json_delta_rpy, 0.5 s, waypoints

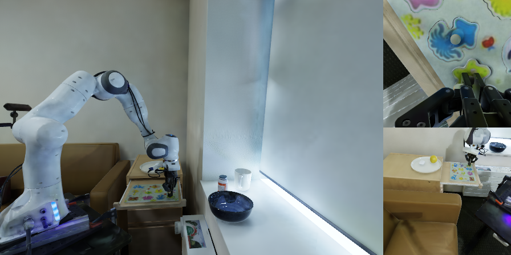R 539 -128 -16, -2 3 -100, 98 19 -1, 11. Camera -204 -851 506, 79 60 -13, 61 -79 0

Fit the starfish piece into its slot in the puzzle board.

{"arm": {"position": {"x": 4.6, "y": -1.8, "z": -3.4}, "rotation": {"roll": -0.5, "pitch": -0.5, "yaw": -0.5}, "grip": 0.00}}
